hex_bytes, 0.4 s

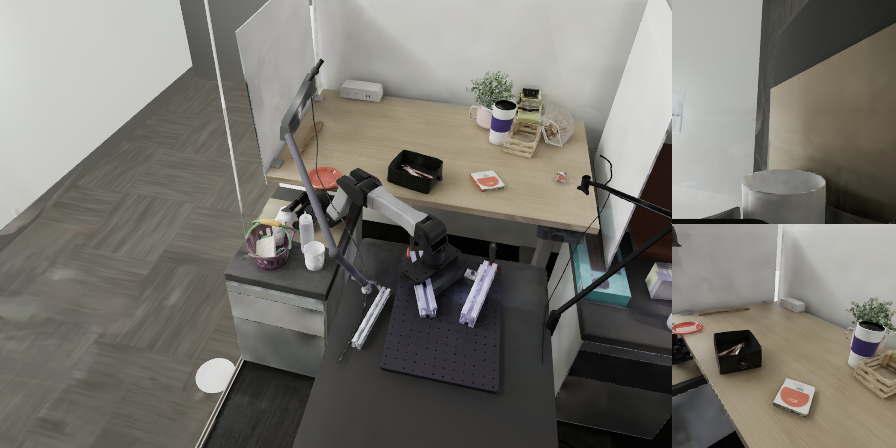R -204 1311 1553, -65 40 65, 45 89 -9, 74. Camera 1354, -1 66 76, 100 1 0

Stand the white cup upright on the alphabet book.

7F78018068058177F01FF
